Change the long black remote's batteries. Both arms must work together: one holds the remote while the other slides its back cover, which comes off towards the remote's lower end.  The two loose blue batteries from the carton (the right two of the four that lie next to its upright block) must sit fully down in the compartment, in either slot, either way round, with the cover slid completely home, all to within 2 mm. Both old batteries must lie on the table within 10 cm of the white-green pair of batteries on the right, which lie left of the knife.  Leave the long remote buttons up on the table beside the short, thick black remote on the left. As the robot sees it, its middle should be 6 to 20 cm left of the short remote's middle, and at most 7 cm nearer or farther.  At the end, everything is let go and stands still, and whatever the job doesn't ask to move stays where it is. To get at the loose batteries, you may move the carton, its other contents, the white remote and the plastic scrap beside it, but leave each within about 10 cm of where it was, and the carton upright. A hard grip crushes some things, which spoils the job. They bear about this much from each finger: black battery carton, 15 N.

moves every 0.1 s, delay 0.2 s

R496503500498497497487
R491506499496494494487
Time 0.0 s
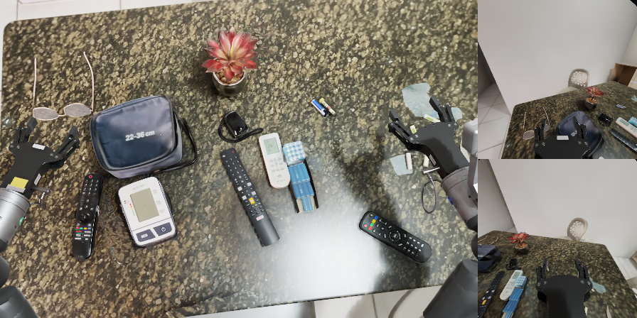C574 R571685330471528591595500531070e566711208 L411687322523530593597499477070e423709196

R484513498493488488492
R478518498491483484500
R473522498488479480500
R470524497487476477500
R468524497486475475500
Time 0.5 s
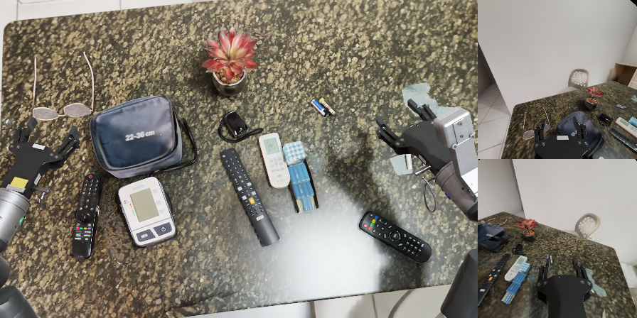C574 R563691329460544580586487550058e580705211 L411687322523530593597499477070e423709196

R467525498485474474500
R467524498486473473500e549436554
R469523499486473473500e532436562
R476522500487475473500
R472517503488475476500
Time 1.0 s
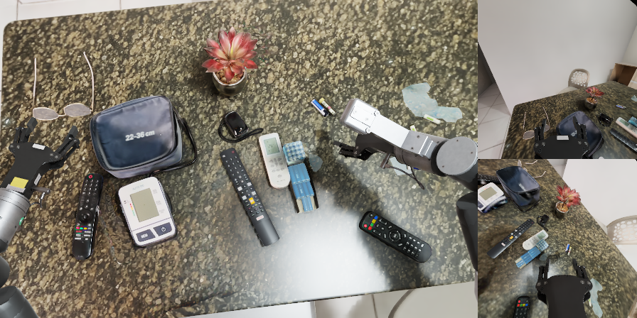C574 R543708325460583538537476590058e604680234 L411687322523530593597499477070e423709196

R468515503489475478500
R471516503488475476500e473427569
R475520504489477476500e462435563
R480523506491479477500e451446555
R488521507496486485500
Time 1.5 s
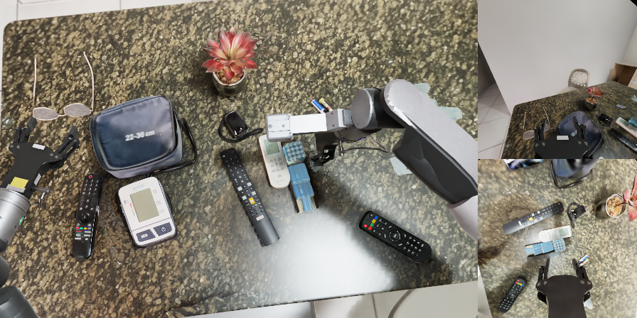C574 R528720322486599505489493599058e598658262 L411687322523530593597499477070e423709196

R494520506499493492500
R498517502499498497500
R498512499e495492504
R500505499e499489502
R503500502
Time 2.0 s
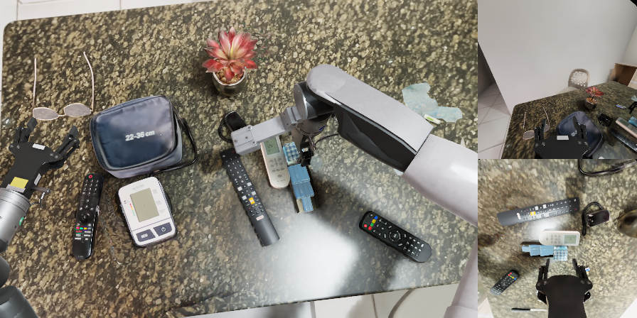C574 R524730323499600499476501597058e586648274 L411687322523530593597499477070e423709196

R499499501
hold
hold
R499504500
R499508501
R500517500
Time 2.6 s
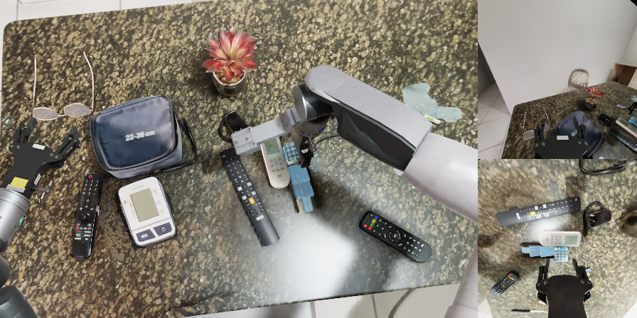C574 R525730324500600500476500597058e585646274 L411687322523530593597499477070e423709196

R500524499e494500503
R500521498e494496504
R502512501
R500505502501500500460
R500503499500500500460
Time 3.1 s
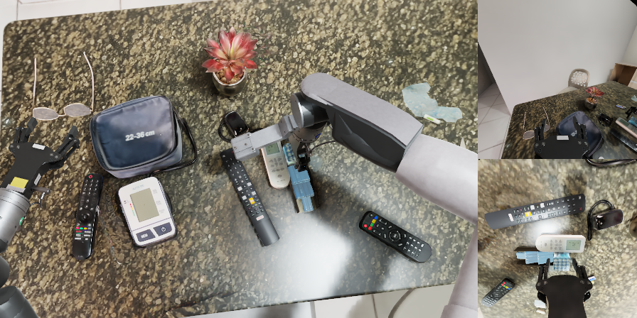C574 R524738324500600500476500597058e583647275 L411687322523530593597499477070e423709196

R500501498500500500460
R501501499500500500460
R501501499499500500460
R500501499499500500460
hold
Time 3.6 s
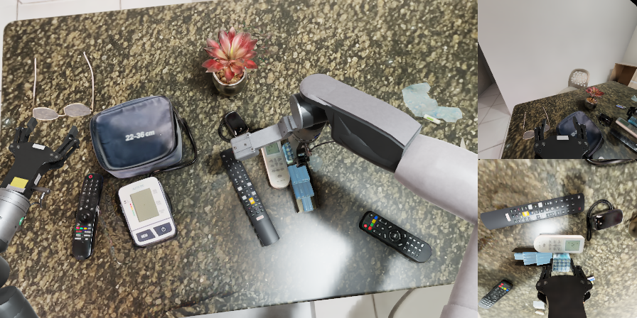C574 R524739324500600501476499597041e583647275 L411687322523530593597499477070e423709196

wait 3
R500495499
R500490499
R500480506
R500473513e497477503
R499479528e486480508
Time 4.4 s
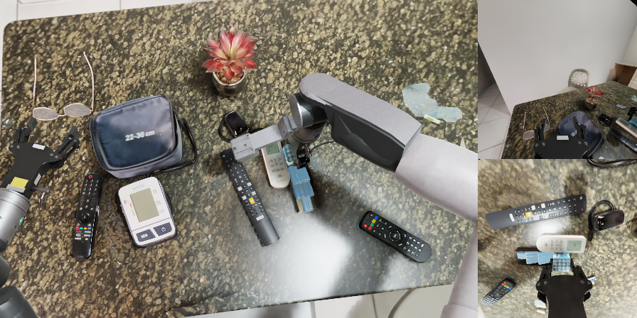C574 R524737323500600499476501597041e582646276 L411687322523530593597499477070e423709196

R500487541503499499490
R500500535
R498510526
R499518513
R500520506e490504503
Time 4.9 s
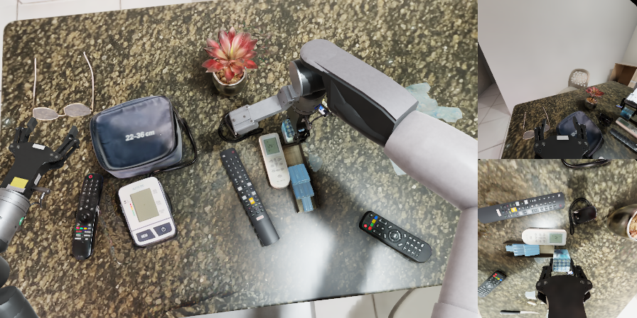C574 R524733337500600500475500597041e575642279 L411687322523530593597499477070e423709196

R500513502e493498502
R501505503
R501501504
R501500503
R501500502
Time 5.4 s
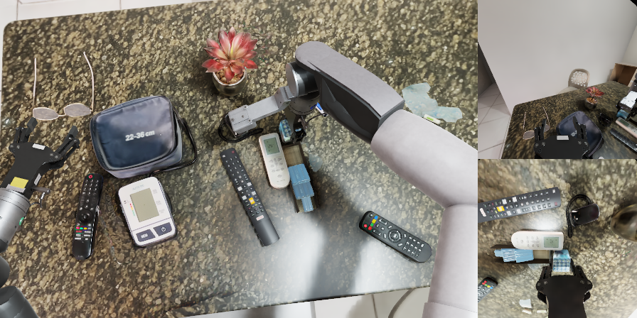C574 R523739338500600500475501597041e571644280 L411687322523530593597499477070e423709196

R501500502
R501500502
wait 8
R501500501501500500516
R501500501501500500515
R501500501500500500513
hold
hold
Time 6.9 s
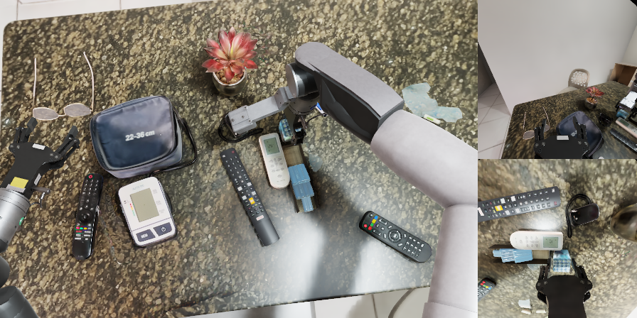C574 R523739338500600500475500597054e571644280 L411687322523530593597499477070e423709196

hold
hold
R499494499
R499489500
R502483495498501500500
R504480488496501499500
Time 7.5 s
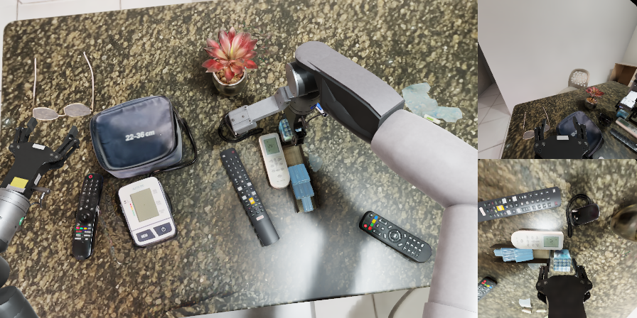C574 R523738338500600500475500597055e571643280 L411687322523530593597499477070e423709196

R507485474493500498500
R510491463490500498500e509481496
R511498461489501497500e507483497
R513498466490500496500
R508505474492500498500
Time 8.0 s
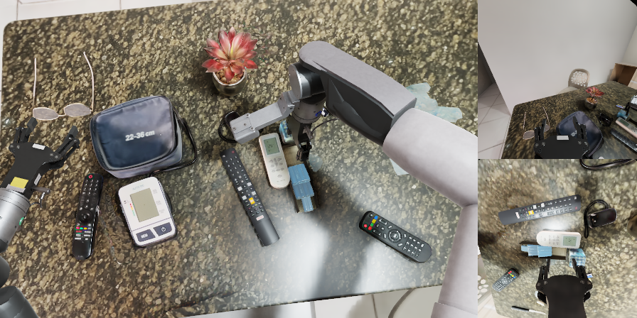C574 R526732325503599486476514596055e574637279 L411687322523530593597499477070e423709196

R506512484496501499500
R504513491e495495501
R503511497e492493503
R504504503
R501501503
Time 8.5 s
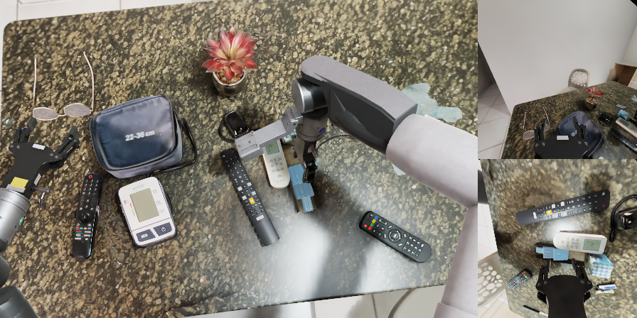C574 R529737314506597476476524594055e575635279 L411687322523530593597499477070e423709196

R500500502
R500499502
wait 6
R500503499500499500500
R500506498
R501511496499498500500
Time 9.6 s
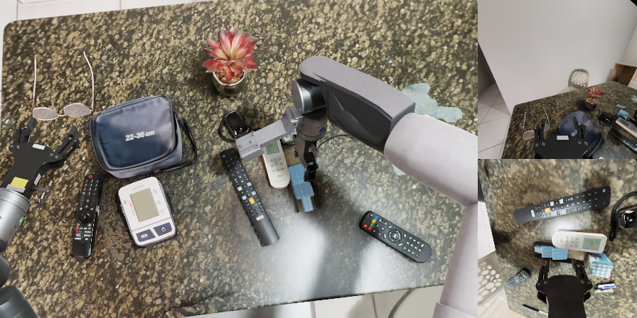C574 R529737315506597477476524594055e573634279 L411687322523530593597499477070e423709196

R501514495e494501502
R502513496e494500502
R504510498
R503506499
R502505498
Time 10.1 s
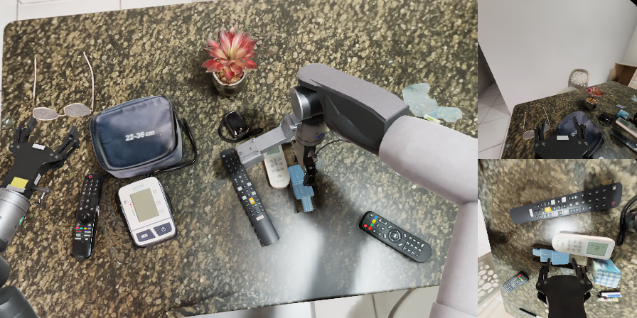C574 R529742314506597477475524594055e572635280 L411687322523530593597499477070e423709196

R502503499
R502502499
R501501499
hold
R501501499
R501501499
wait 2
R500501499500500500494
R500500499500500500494
R500500500500500499488
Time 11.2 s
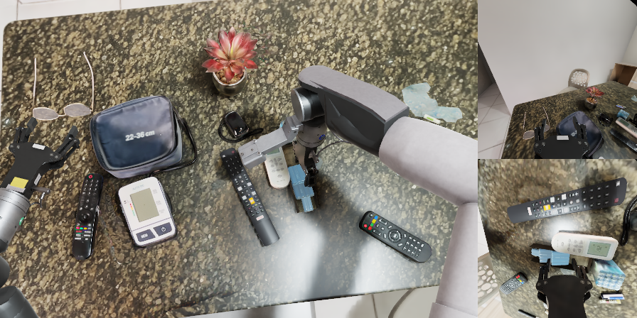C574 R530743314506597477474524594054e572636280 L411687322523530593597499477070e423709196

R500500501500500499488
R500500500500500500488
R500500499500500500488
R500500500500500500494
R500500500500500500494
